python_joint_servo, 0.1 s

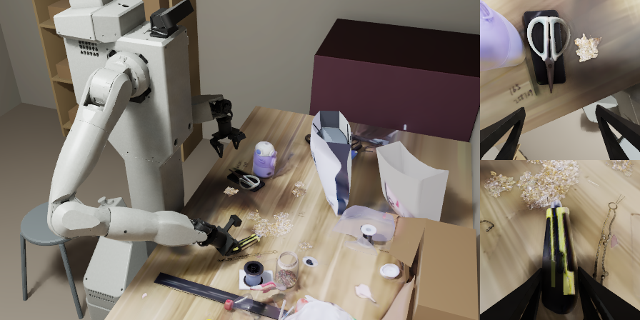R joints 6 -51 38 105 -24 -22 15, 403 -164 16, 42 57 -71, 80 -59 0, 44. L joints -38 -9 13 -140 -87 49 96, 218 255 140, 15 -8 -99, -46 -89 0, 90. Camera 884 -1454 1347, -28 78 -56, 94 34 0
right.servo_j([0.105, -0.894, 0.661, 1.835, -0.422, -0.381, 0.268])
right.gripper.move(0.044)
left.servo_j([-0.661, -0.155, 0.220, -2.445, -1.525, 0.849, 1.678])
left.gripper.move(0.090)

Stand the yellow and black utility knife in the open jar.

right.servo_j([0.108, -0.895, 0.659, 1.840, -0.423, -0.383, 0.266])
right.gripper.move(0.028)
left.servo_j([-0.655, -0.155, 0.216, -2.447, -1.527, 0.850, 1.683])
